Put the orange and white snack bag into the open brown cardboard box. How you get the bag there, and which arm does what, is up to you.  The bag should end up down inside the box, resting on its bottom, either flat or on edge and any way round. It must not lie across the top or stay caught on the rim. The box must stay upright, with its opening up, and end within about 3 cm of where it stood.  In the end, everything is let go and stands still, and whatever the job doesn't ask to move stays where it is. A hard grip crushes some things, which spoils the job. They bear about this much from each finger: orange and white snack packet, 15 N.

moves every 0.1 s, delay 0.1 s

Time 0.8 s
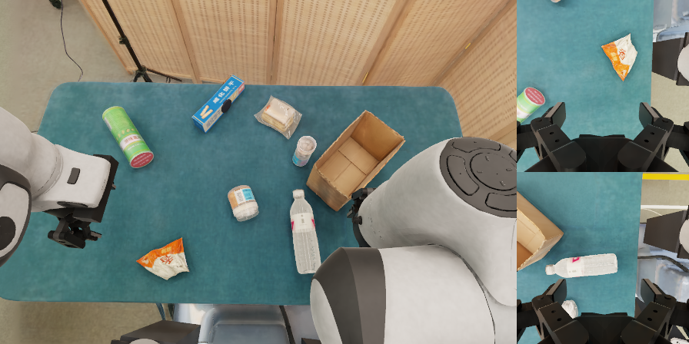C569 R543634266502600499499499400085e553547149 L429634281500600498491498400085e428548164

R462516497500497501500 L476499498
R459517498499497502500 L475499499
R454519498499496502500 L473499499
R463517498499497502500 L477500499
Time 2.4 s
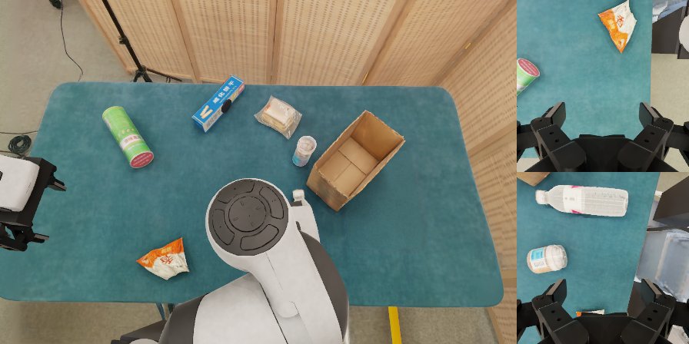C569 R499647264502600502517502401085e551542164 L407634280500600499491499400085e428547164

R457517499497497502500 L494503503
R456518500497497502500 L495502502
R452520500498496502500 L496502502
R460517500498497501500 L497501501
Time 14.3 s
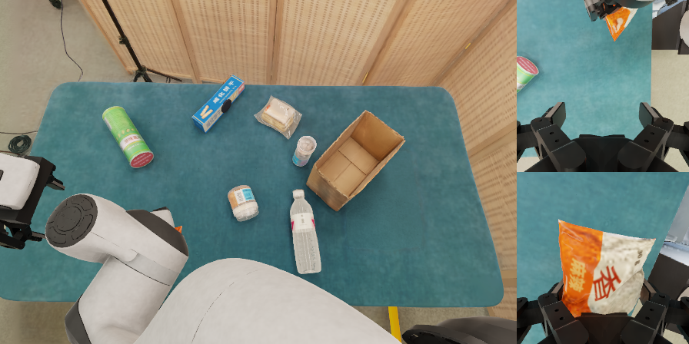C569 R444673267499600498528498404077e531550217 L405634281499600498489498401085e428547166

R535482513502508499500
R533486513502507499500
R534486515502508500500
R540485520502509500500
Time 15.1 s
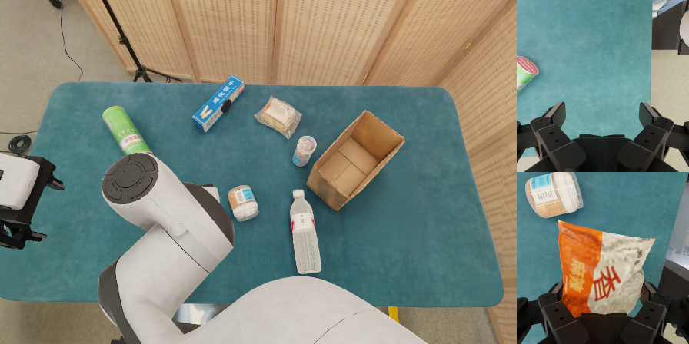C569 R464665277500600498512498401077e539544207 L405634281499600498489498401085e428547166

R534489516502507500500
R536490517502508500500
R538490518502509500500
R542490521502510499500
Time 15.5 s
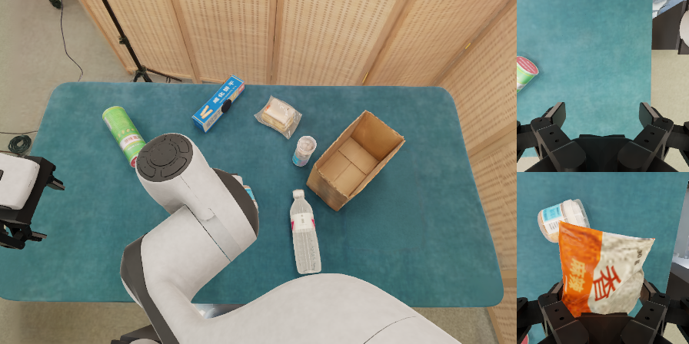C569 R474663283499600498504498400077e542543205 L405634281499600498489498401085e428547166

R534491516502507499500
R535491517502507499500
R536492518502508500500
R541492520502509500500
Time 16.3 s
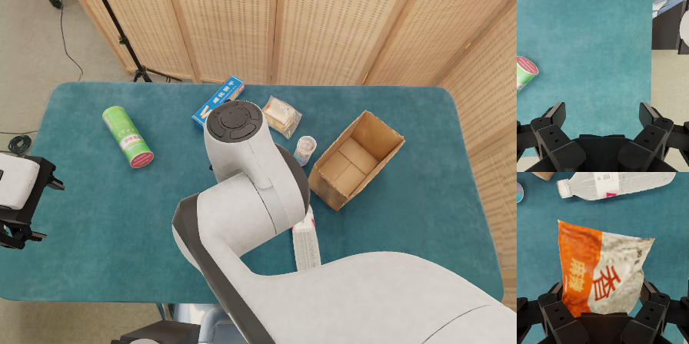C569 R495661294499600498488498401077e545542203 L405634281499600498489498401085e428547166

R533494516502507499500
R535494517502507499500
R536494519502508499500
R541494522502509499500
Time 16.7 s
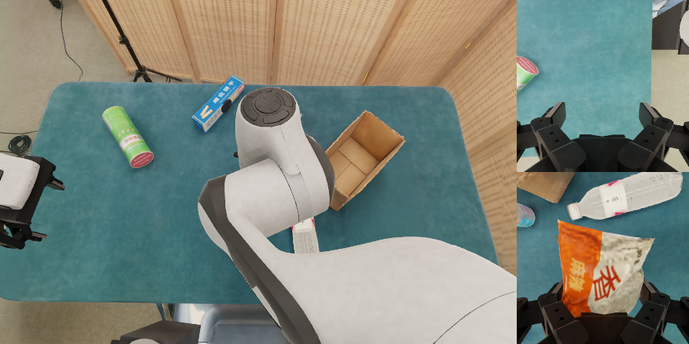C569 R505661299499600499480498402077e547542204 L405634281499600498489498401085e428547166

R533494519502507499500
R534494521502507499500
R534494523502508499500
R538494527502509499500
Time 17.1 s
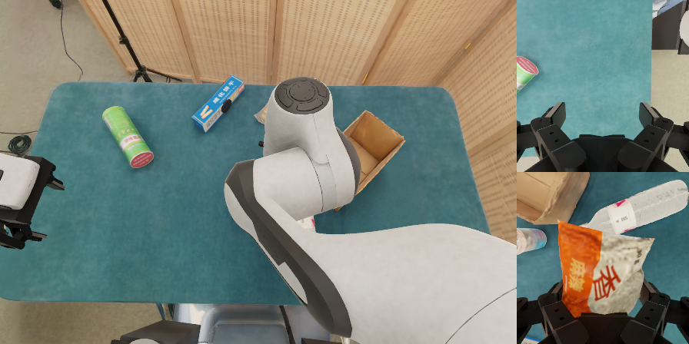C569 R515661304499600499472499404077e549542205 L405634281499600498489498401085e428547166

R531495524501507499500
R533497526501507499500
R534499528500507499500
R538501531500508499500
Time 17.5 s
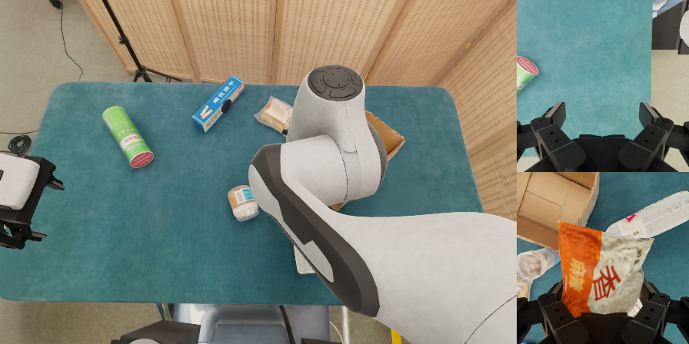C569 R526659308499600500464499407077e551542205 L405634281499600498489498401085e428547166

R531502527500506498500
R533503529500507498500
R535503530500507498500
R540502533500508498500
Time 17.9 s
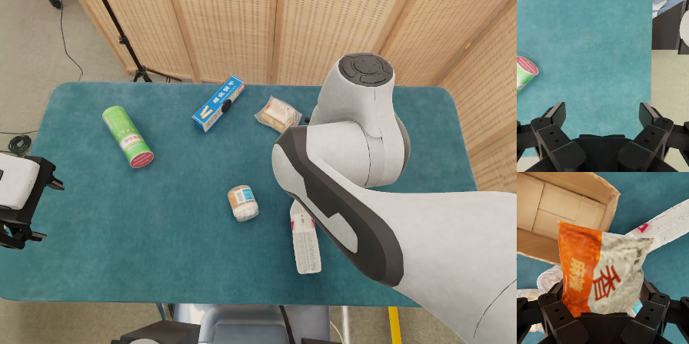C569 R535659314498600500457499410077e553543209 L405634281499600498489498401085e428547166

R533502528500507497500
R536503529500507497500
R538503530500507497500
R541503532500508497500
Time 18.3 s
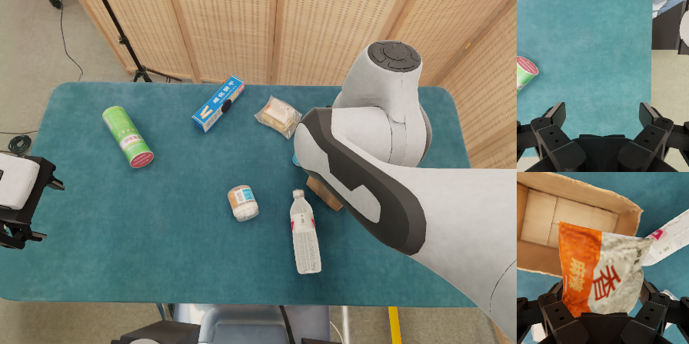C569 R544660319497600500450498413077e555544213 L405634281499600498489498401085e428547166

R536503528500507496500
R533503527500506496500
R528503524500505496500
R526503522500505496500
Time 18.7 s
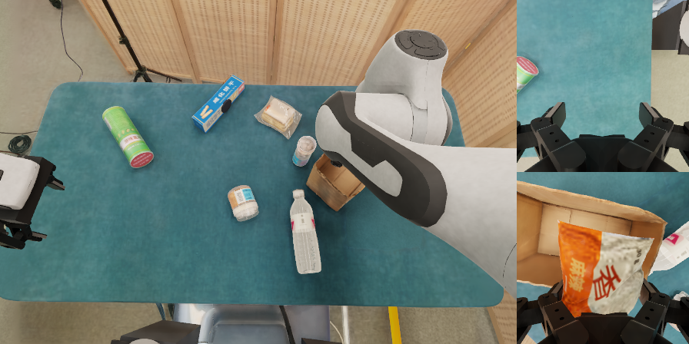C569 R554660325496600500444498417077e557546217 L405634281499600498489498401085e428547166

R524503520500505496500
R522502518499504496500
R520502517499504496500
R518502516500503496500
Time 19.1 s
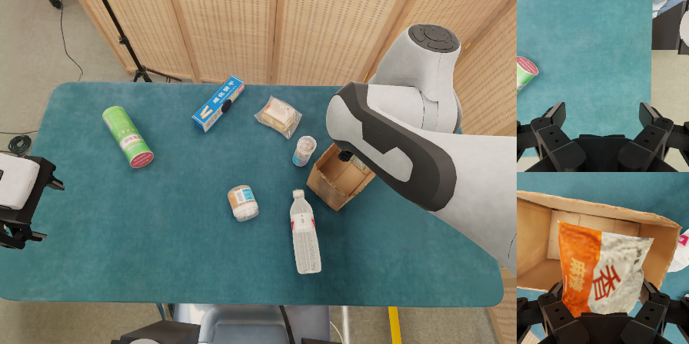C569 R559660328496600500441498419077e558547219 L405634281499600498489498401085e428547166

R517502515500503495500
R517502514500503495500
R517502514500503495500
R516502513500503495500
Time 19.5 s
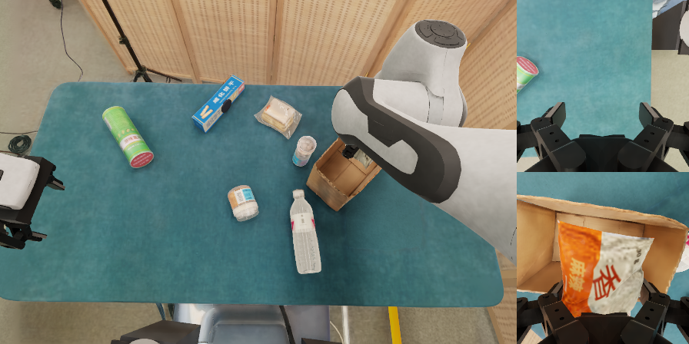C569 R561660329496600500440498420077e559548221 L405634281499600498489498401085e428547166

R514502511500503495500
R512502510499502495500
R510502509499502495500
R510502509500502495500
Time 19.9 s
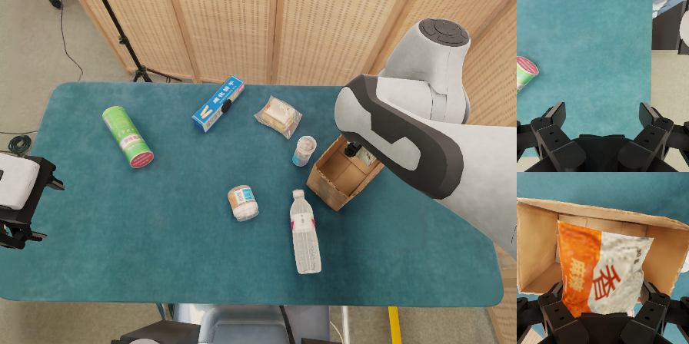C569 R562660330496600500439498421077e560548222 L405634281499600498489498401085e428547166

R510502509500502495500
R508502508500502496500
R505502506
R502501503
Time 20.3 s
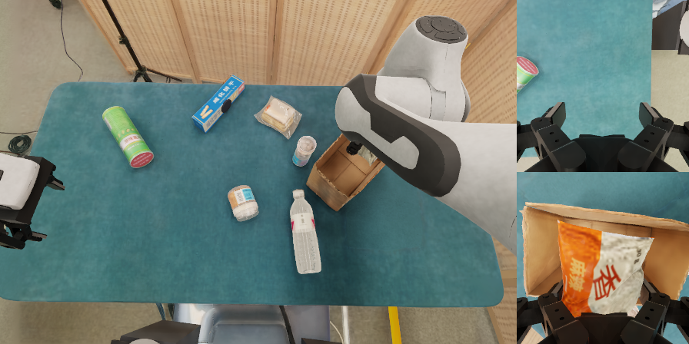C569 R564661332499600500438500421077e560549223 L405634281499600498489498401085e428547166

hold
R498499499
R498498499
R499498499
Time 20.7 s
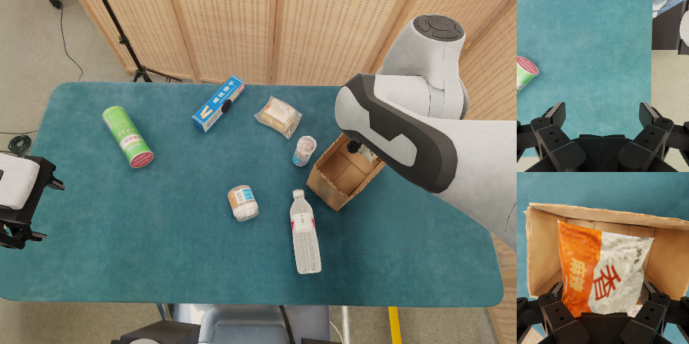C569 R565661333500600500438500422077e560549224 L405634281499600498489498401085e428547166

R500498498
R501499498
R501499498
R500499498
R500499498
R499499498
R495508498
R490517498500499500500
R489525498
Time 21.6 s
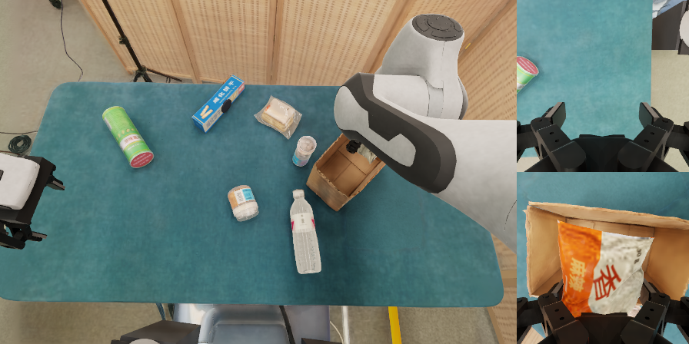C569 R564661333500600500438500422077e560549224 L405634281499600498489498401085e428547166

R489532499
R493537502
R497538503
R499537503
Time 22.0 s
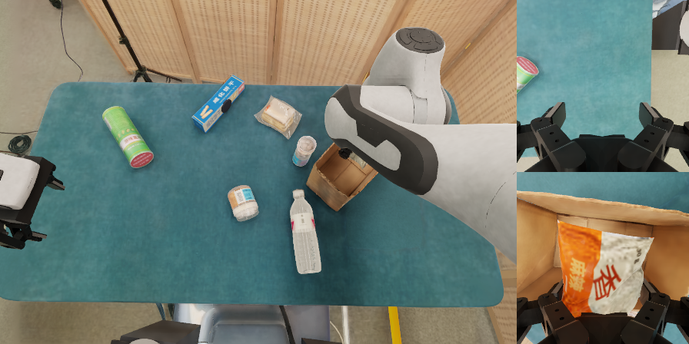C569 R561668332500600498439499421077e559551226 L405634281499600498489498401085e428547166

R500534504
R500528502
R501523500
R506519495
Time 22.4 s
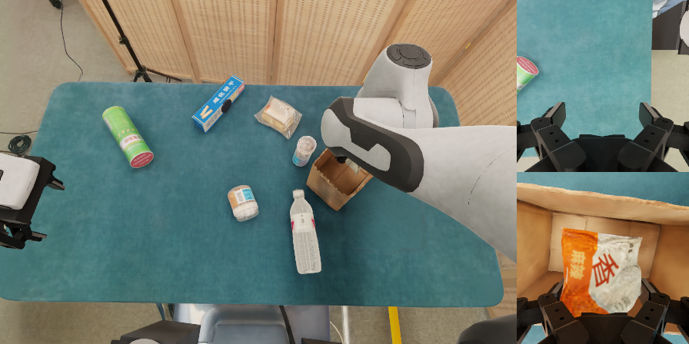C569 R562676332500600498439499421077e560553230 L405634281499600498489498401085e428547166

R510516491
R513521489
R514526488
R511533490
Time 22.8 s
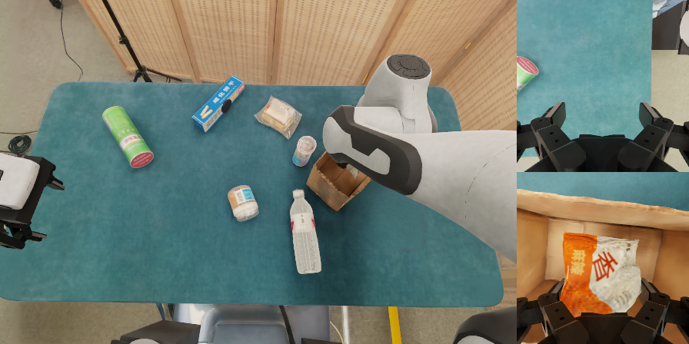C569 R564680330501600498438499422077e561554231 L405634281499600498489498401085e428547166

R507539494
R504541498502498501500
R502540501502498501500
R502533502
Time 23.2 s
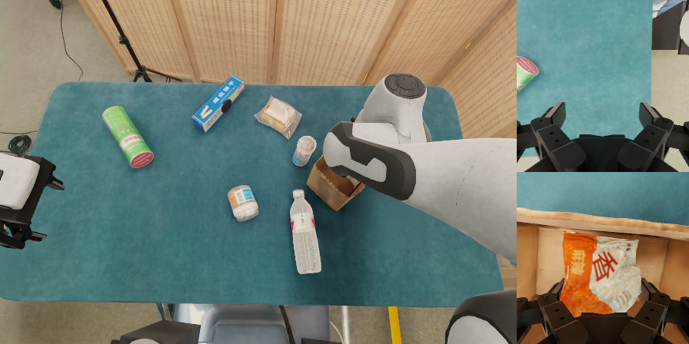C569 R566689327501600498437499422077e561556234 L405634281499600498489498401085e428547166

R502526503
R502516503502498501508
R502509504502499501508
R503505504502499501508
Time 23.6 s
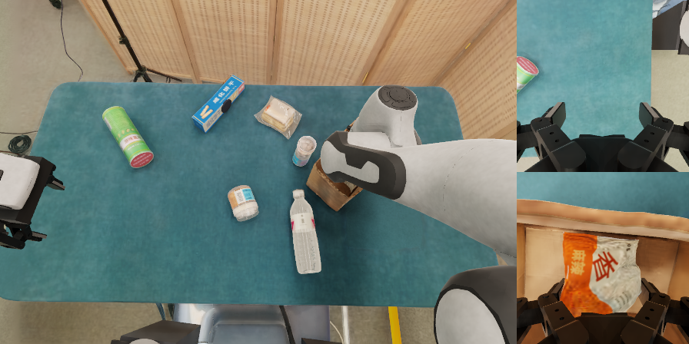C569 R566696327501600498438499422081e562559237 L405634281499600498489498401085e428547166

R503504504
R503504504
R502504504
R502504503
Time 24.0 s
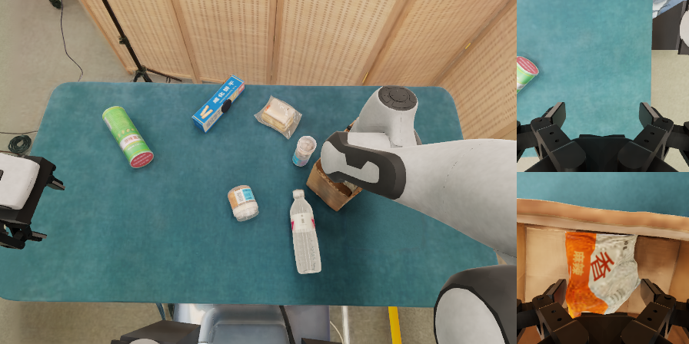C569 R566696327501600499437499422085e562559237 L405634281499600498489498401085e428547166

R501505502
R500504500
R499503500
R494501504504499504500
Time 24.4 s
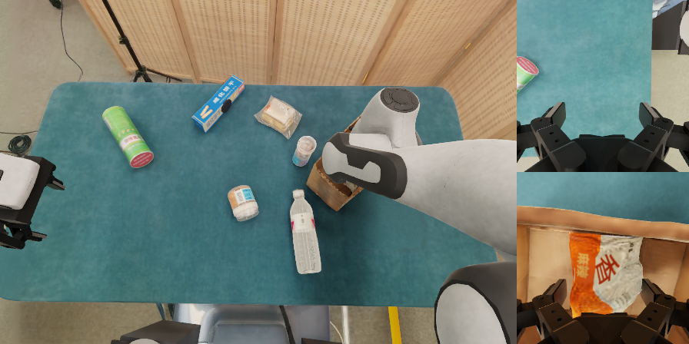C569 R567697328500600500438500421085e563559238 L405634281499600498489498401085e428547166

R489500508507500508500
R485495511510500512500
R484490510511501514500
R487484507509501511500
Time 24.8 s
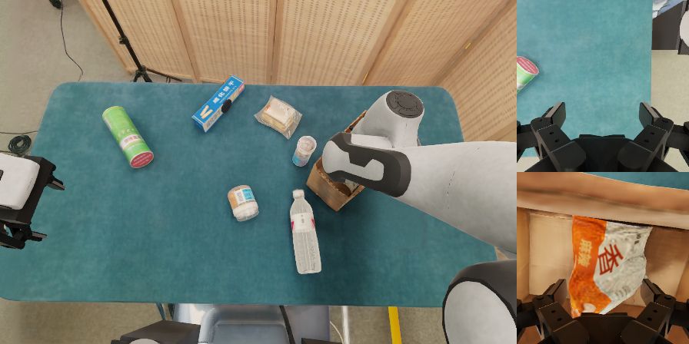C569 R564697331493600507439502421085e565560238 L405634281499600498489498401085e428547166

R489480504506501508500
R492471498501501503500
R494463494498501500500
R495467492
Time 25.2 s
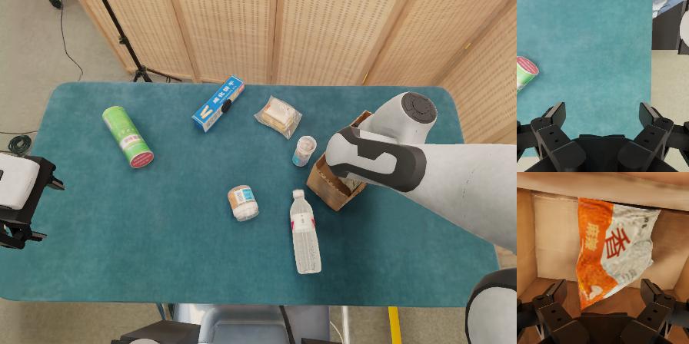C569 R563693334487598514439503421085e568559236 L405634281499600498489498401085e428547166

R495473492498502499500
R495483492498502500500
R495491491498503500500
R495495490497503500500
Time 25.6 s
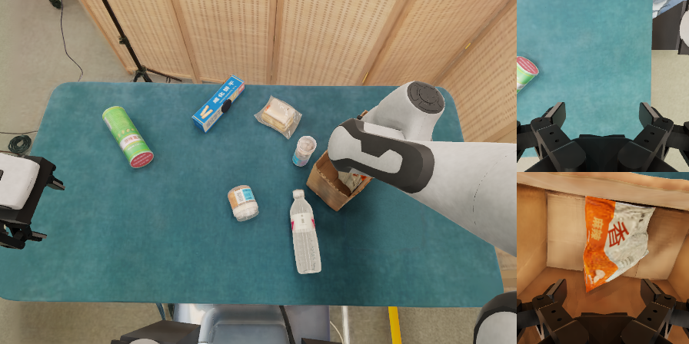C569 R563687335488598514440504420085e566556233 L405634281499600498489498401085e428547166

R495495490497503500500
R496494491498502500500
R498494493
R500495495
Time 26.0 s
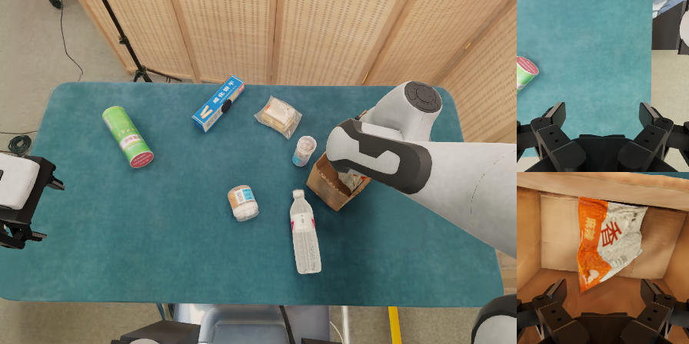C569 R561687334488598512439502421085e566556233 L405634281499600498489498401085e428547166

R501497497
hold
hold
R499502501
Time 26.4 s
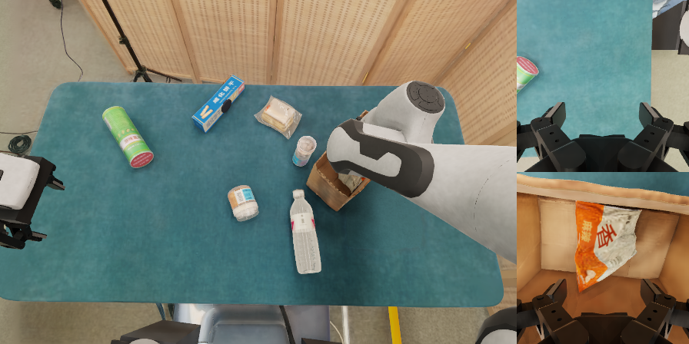C569 R562685332488599512438502421085e565554231 L405634281499600498489498401085e428547166

R499502502
R499502502
R499501502
R499501502
R500501502
R500501502
R500501502
R503484499497500497500
R506467497494500494500
R509446495492500492500
R512429494492500489500
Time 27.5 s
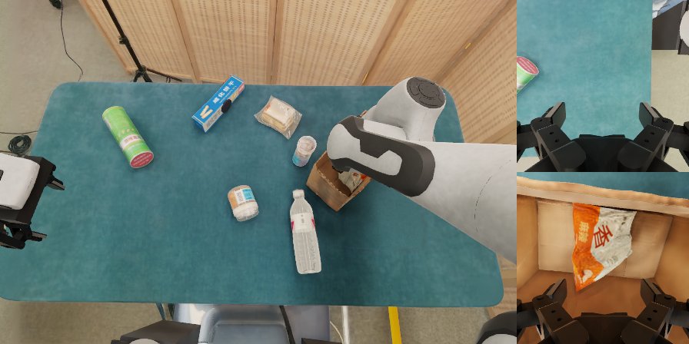C569 R561682331488599508439499421085e564553230 L405634281499600498489498401085e428547166

R514421493493500489500
R516420492494500489500
R514445494497501491500
R513470496498501493500
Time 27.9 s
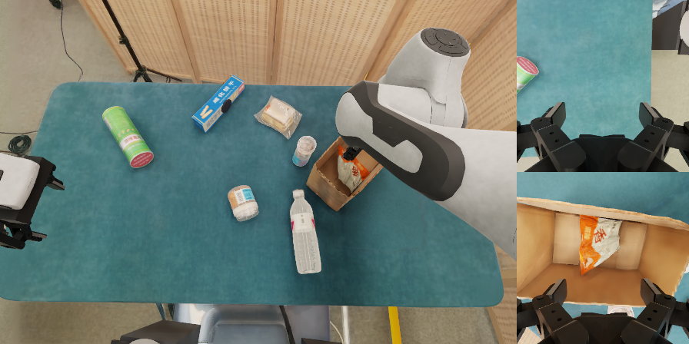C569 R562660329494600501439498421085e560548221 L405634281499600498489498401085e428547166

R511491498499501494500
R510503499499501495500
R510504500499501495500
R510504500499501495500
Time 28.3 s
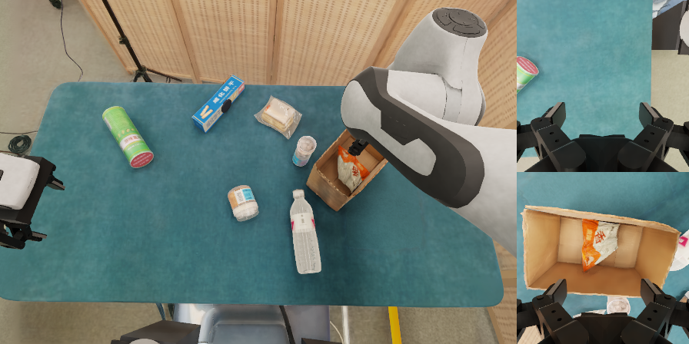C569 R563655329496600501439498421085e560546218 L405634281499600498489498401085e428547166

R507504500499500496500
R504502501
R502501501
hold
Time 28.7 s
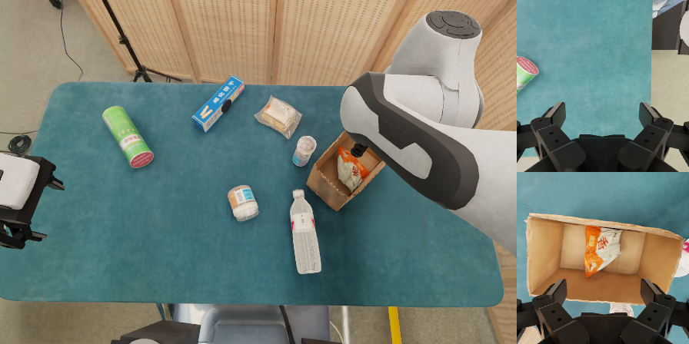C569 R565656328500600500439500421085e560546218 L405634281499600498489498401085e428547166

R501498502
R500498502
R500498502
R500498502
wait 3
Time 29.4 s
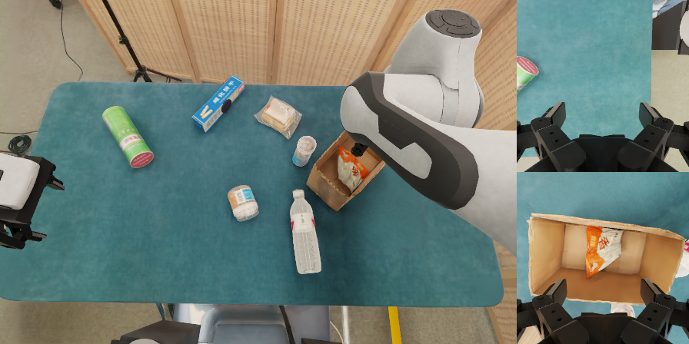C569 R565655329500600500439500421085e560546218 L405634281499600498489498401085e428547166

hold
hold
hold
hold
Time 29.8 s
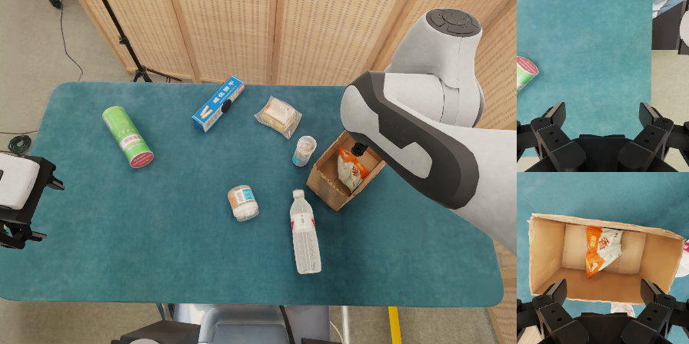C569 R565655329500600500439500421085e560546218 L405634281499600498489498401085e428547166

hold
hold
hold
hold
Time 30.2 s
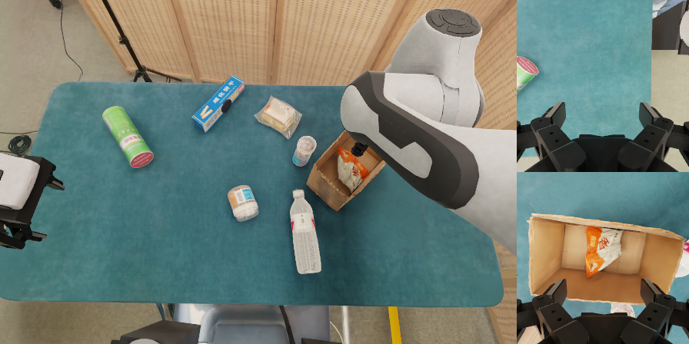C569 R565655329500600500439500421085e560546218 L405634281499600498489498401085e428547166

hold
hold
hold
hold
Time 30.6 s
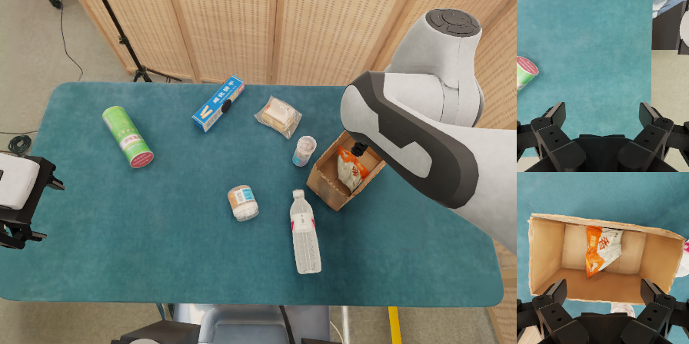C569 R565655329500600500439500421085e560547218 L405634281499600498489498401085e428547166

done
